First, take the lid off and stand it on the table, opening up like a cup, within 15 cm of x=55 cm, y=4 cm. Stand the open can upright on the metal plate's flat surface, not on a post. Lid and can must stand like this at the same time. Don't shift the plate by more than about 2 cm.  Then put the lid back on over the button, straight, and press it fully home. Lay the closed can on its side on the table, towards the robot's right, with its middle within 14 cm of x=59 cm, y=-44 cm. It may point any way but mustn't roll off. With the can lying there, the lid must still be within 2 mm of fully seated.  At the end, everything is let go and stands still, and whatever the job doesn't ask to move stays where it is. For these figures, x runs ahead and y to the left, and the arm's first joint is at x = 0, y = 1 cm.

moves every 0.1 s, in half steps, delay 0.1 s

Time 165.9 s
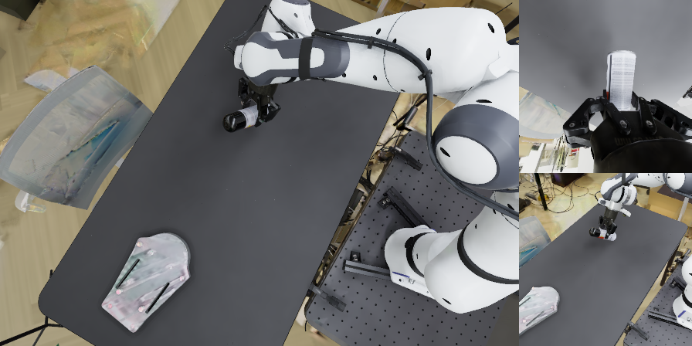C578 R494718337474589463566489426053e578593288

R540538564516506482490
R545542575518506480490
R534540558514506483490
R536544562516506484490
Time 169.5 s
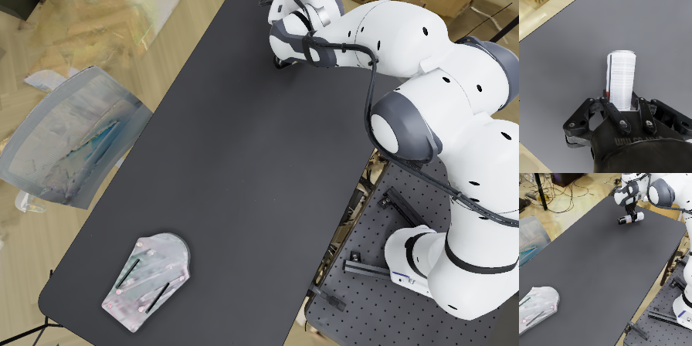C578 R536736401514599507548500412053e570613301

R506554505
R506554505
R508554505
R506550505
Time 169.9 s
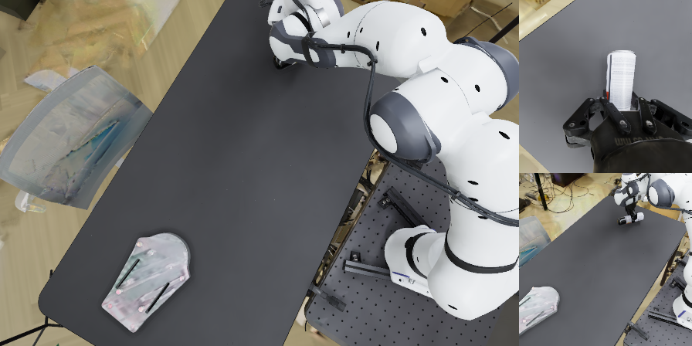C578 R536737401515599508548500412053e569614301

R502538502
R498518502
R496508500
R498508496
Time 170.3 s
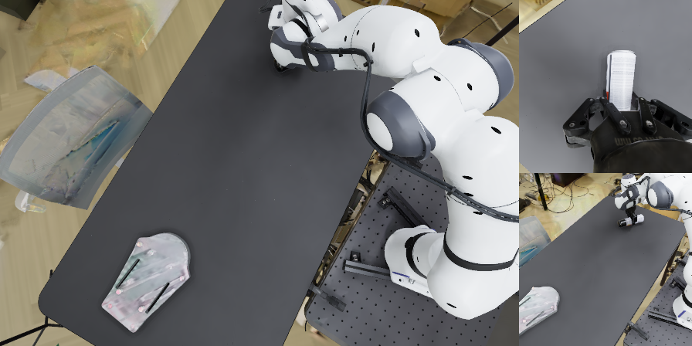C578 R537742402516598509549500413053e569617303

R499508494
R499508494
R499508494
R499508494
R499508494
R499508494
R499508494
R499508494
R499504494498500500534
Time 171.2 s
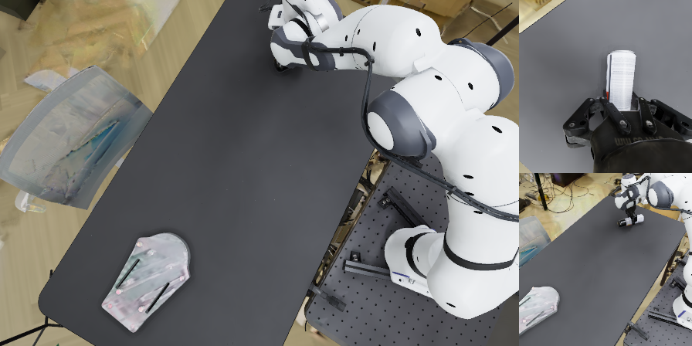C578 R537742402515598509549500413053e570617303

R499500494498500500534
R499500494498500500534
R500494498500500500527
R502482504502500500518
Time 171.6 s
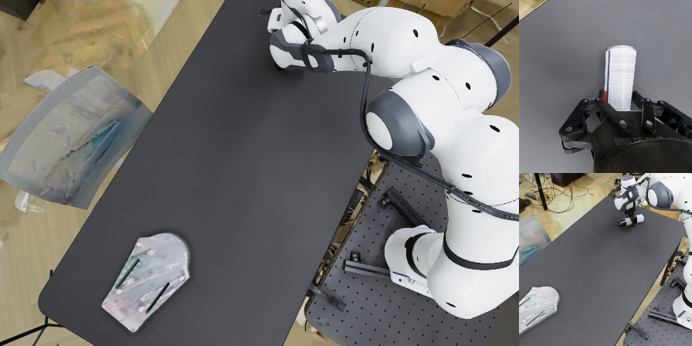C578 R536744401516599507549499413073e569618304

R501476508502500502510
R501444506
R503414506
R504378502
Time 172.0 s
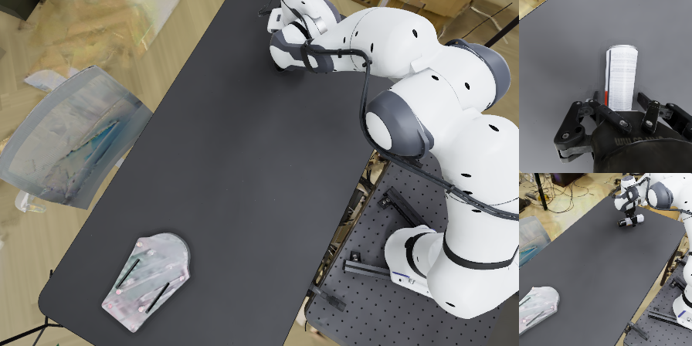C578 R536744401515599508549499413087e569619304

R507352495
R509338487
R512332483
R514360479
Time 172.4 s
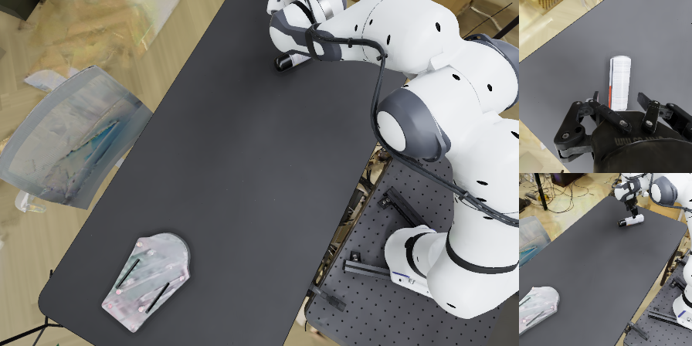C578 R535726404514599510547502412087e572611300

R514390477496496498500
R514432477496496496500
R514464477494496495500
R512480477494496495500
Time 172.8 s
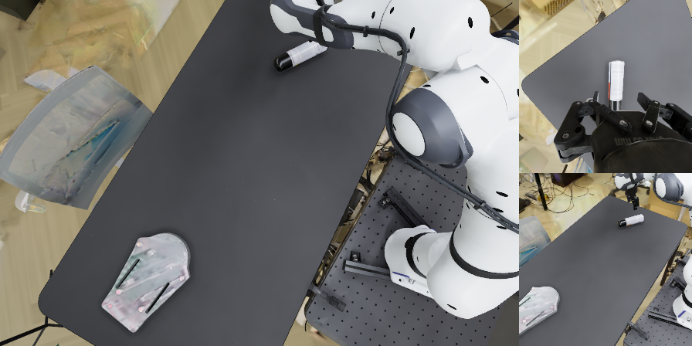C578 R535711404513599510547503412087e574604297

R512484479496496496500
R512484481496496496500
R510484481496496496500
R510482483496496498500
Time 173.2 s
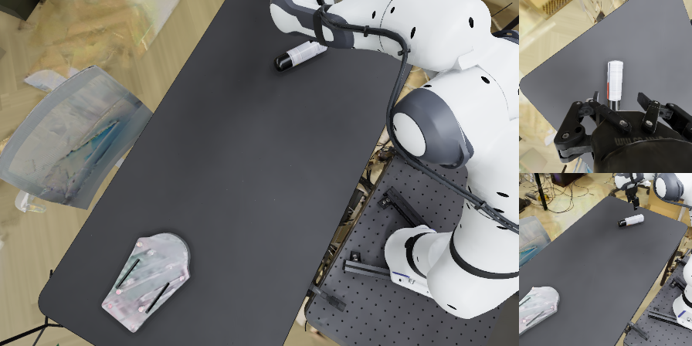C578 R535711403514599509547501412087e574604296

R509484487
R509486491
R505494494
hold
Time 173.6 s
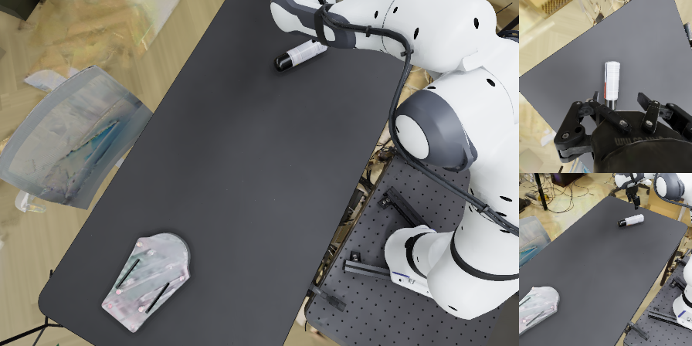C578 R537709402515598508548500412087e574602295

R498504500
R496504502
R496504504
R496502504
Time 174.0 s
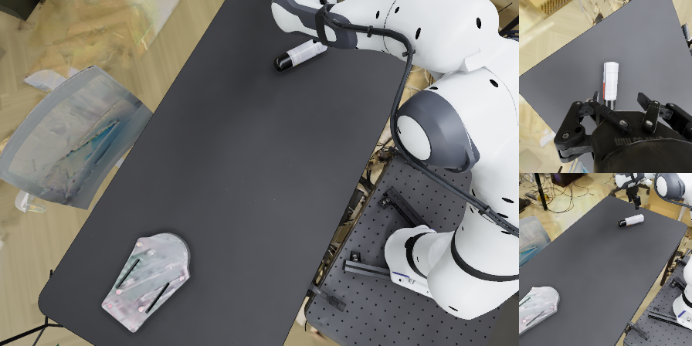C578 R537709401516598508548499412087e574601295

R496502504
R496502504
R498502504
R497502506
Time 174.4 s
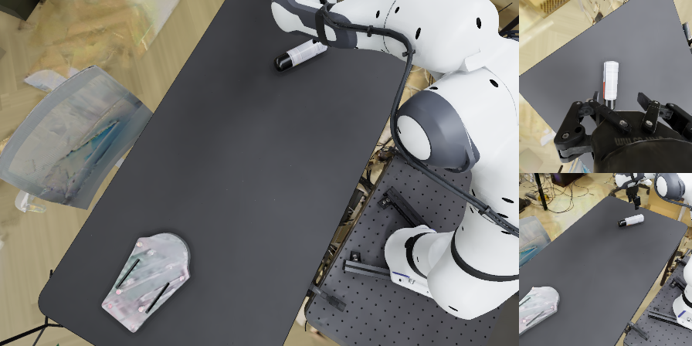C578 R537709401515599507548499412087e574602295

R497502506
R497502506
R497502506
R497502506
R497502506
R497502506
R498502504
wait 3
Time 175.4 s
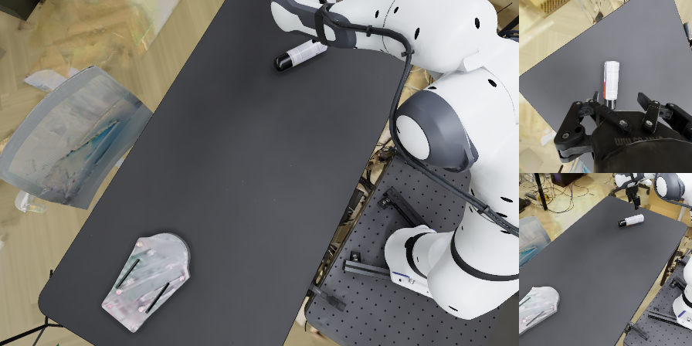C578 R537709401515599508548499412087e574602295

hold
hold
hold
hold
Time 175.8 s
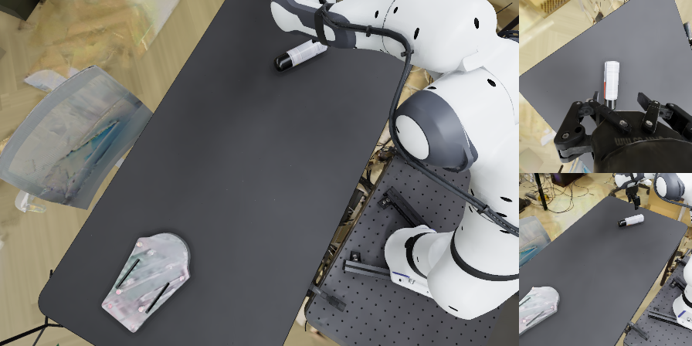C578 R536709401515599508548499412087e574602295

done
